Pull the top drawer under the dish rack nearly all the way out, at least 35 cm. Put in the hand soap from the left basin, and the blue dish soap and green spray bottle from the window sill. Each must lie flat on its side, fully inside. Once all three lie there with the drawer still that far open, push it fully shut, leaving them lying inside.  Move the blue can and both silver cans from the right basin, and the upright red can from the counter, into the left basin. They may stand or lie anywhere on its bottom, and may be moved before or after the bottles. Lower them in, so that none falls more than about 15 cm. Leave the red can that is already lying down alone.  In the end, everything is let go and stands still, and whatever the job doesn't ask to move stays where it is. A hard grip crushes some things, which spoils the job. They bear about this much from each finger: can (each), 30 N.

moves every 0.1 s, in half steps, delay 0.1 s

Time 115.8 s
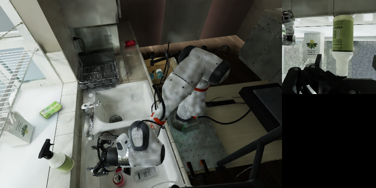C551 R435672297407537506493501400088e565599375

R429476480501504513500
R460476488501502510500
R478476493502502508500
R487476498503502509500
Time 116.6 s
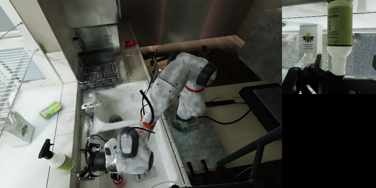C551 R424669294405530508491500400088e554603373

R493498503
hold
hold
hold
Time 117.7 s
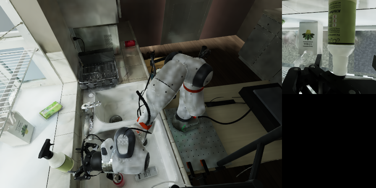C551 R419669295405528509491500400088e549605373

R386544499
R397540497
R409534493
R432526491502496497500
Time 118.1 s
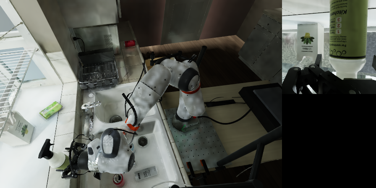C551 R403675297405528510489499401088e537611373

R448518488503494495500
R468512486503494495500
R483506486505494496500
R493504486505494496500
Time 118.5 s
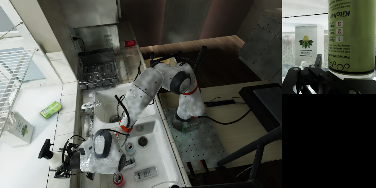C551 R396677297405529511488498401088e531616372

R499504487505492496500
R502504487505492496460
R500504488505494496460
R500504493504496498460
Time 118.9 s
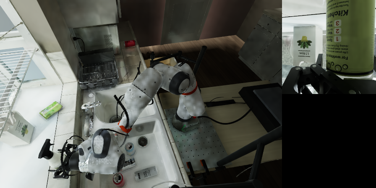C551 R395677296405529510490498401079e530616372

R501502496503498499460
R502490497501498498460
R503478499501498498460
R503456499499500497460
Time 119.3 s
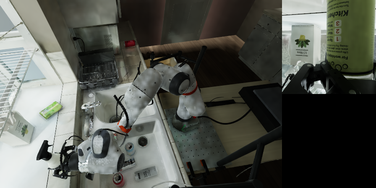C551 R395677295405530508492501400061e530616372

R503432502498502499460
R504418505
R506412506
R509430508
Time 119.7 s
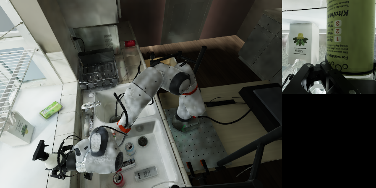C551 R394673295405531507492500400061e531616372

R511448509
R511464509
R509470511
R509472511
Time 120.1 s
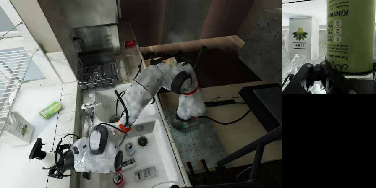C551 R394669294405531507492500400061e532615372

R508472510
R508480510
R506490509
R504500508
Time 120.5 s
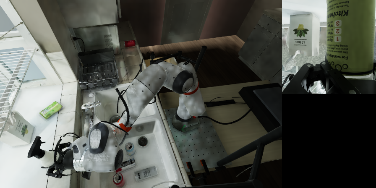C551 R395665295405530508492499400061e534614372

R504508508
R504508505
R502504504
hold
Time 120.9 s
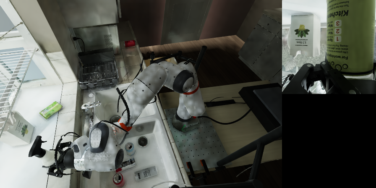C551 R395665295405531508492500400061e534613373

R502496501
hold
hold
hold
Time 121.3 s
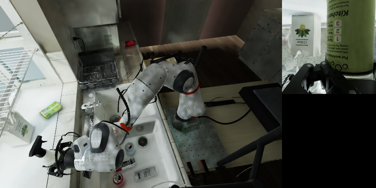C551 R395665296405530509491500400061e534613373

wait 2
R501490510499502497490
R501480520496506495490
R507450550494512487490
R513424575493518481490
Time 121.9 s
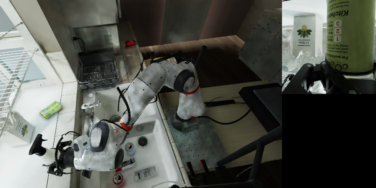C551 R396664297406532510489499401061e535612373

R522406605493524474490
R530400625491526470490
R543426646492526468490
R552454657491526466490
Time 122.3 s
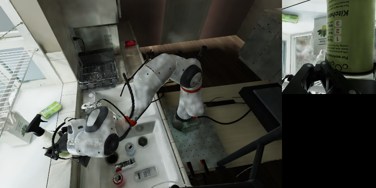C551 R399650316415548522473495404061e545606377

R562486668491524466490
R566504673491524466490
R569512679493522467490
R569510682493522467490
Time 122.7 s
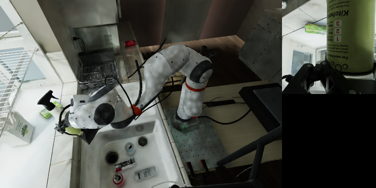C551 R407649338428563529460496408061e556601381

R570508680493522467490
R568504677490522467490
R566502673490522467490
R562502671490520467490
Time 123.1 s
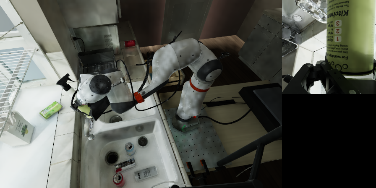C551 R418653367447577535447502415061e566598382

R561502669489520469490
R556502669488520468490
R555504668488520468490
R550504667488520468490
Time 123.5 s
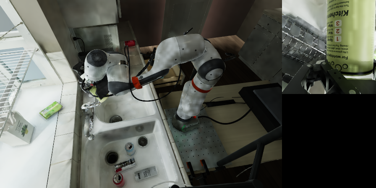C551 R431655398470588536435509424061e571597385

R544502666488518468490
R539500667488518468490
R534506666485518471490
R527514666483516475490
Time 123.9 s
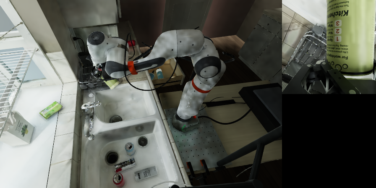C551 R443657421489593535429517432061e570597387

R524528667482514481490
R526538668483512486490
R529544667482510491490
R531548667482510495490
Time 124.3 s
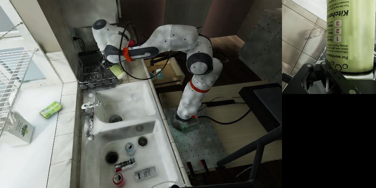C551 R453662446502596527425519437061e567598393

R533548668481508497490
R531548671482508498490
R526550675484508499490
R524552678484508499490
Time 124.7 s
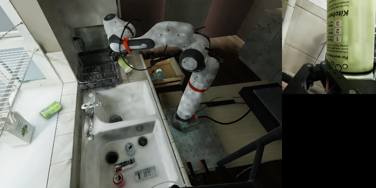C551 R465670470508598516421516441061e563599399

R526554678486510500490
R532556677487510498490
R552558661486510500490
R568560648487510501490
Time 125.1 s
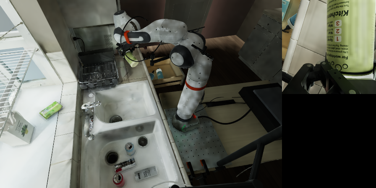C551 R475679493510599506417511445061e558602408

R593562628486510503490
R609562615487510506490
R620562605488510507490
R629566599490510508490
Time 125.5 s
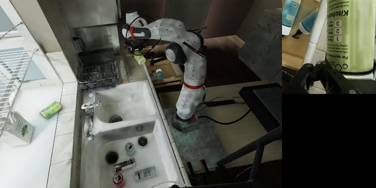C551 R493689510509600496413505450061e557605416

R631570596490512508490
R630574598492512509490
R620570594492510509490
R610566592493510507490
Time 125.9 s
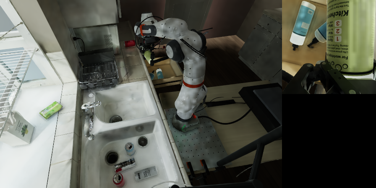C551 R517698521504599486410498457061e559606422

R576552577497506505490
R549538568
R514522555
R494510546506498499490
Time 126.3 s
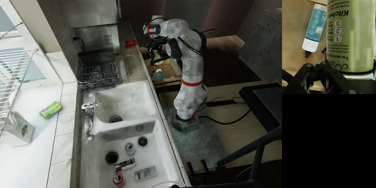C551 R532705528500598481408493461061e561609427

R485504541506498499490
R486502539506498499490
R487504537506498499490
R490504534506498499490
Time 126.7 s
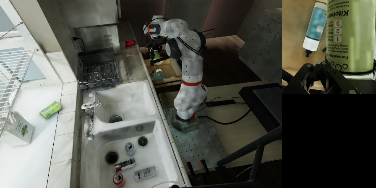C551 R532705529500598481408492461061e560610429

R492506531
R493506524
R497504515
R500500507
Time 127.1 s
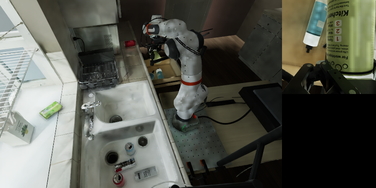C551 R530706532500599483408493460061e559611430

hold
R502496497
R502496497
R501498496
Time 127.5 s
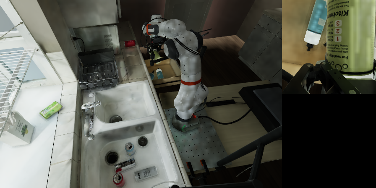C551 R530706534501599484408494460061e559612431

R501498496
R501498496
R501498496
R501498496
R501498496
R501498496
R501498496
R501498496
R501498496
R502500494
R502502494
R502502494
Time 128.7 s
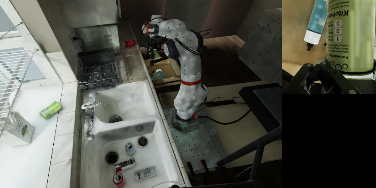C551 R530706534500599484408494460061e559611431

R501502496
hold
hold
hold
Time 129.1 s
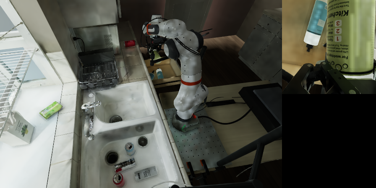C551 R531706533500599483408494460061e559611431

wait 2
R512508503
R527518503
R564542504498502503490
R598562504497502508490
R631586505495502511490
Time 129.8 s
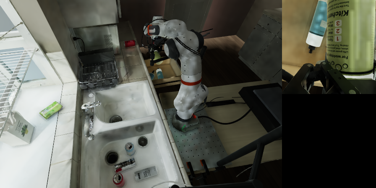C551 R535709533500599483408493461061e560611431

R651600506493502514490
R645614505494502513490
R631622505495502511490
R593634501496500507490
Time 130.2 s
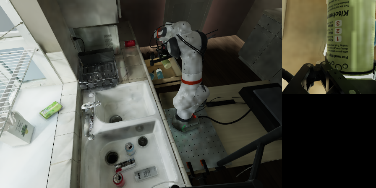C551 R560725533492598480408485463061e565613435

R563642499
R537646495
R524648492
R517638492
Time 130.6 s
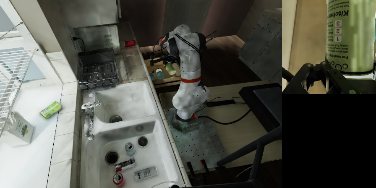C551 R568743531491597479409484463061e566617441

R516626494
R516602498
R514582500
R509556504
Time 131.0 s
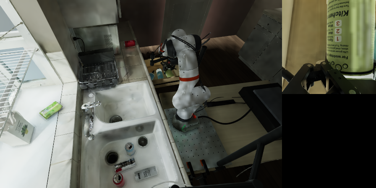C551 R571761528492597479409484463061e564623447

R507538504
R503524507
R503520507
R503520507
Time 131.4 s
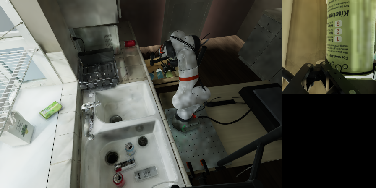C551 R571764528492597479409484463061e564625449

R503520507
R503520507
R503520507
R503518507
R504516505
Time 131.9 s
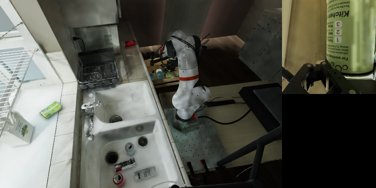C551 R571765528491597479409483463061e565626450

R504510505
R502504504
R502498504
R501496503
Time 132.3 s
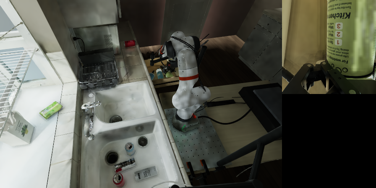C551 R572768528491597479409483463061e565627451

R501494503
R502494501
R502494501
R500494500
R500496500
R498496499
R498496499
R498496499
R498496499
R499496497
R499496497
R499496497
R499496497
R499496497499500502516
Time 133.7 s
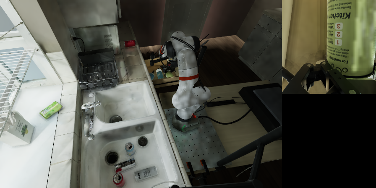C551 R572767529491597479409483462061e565627451

R499496497499500502516
R500484500499500502516
R502474501499500502510
R505446503
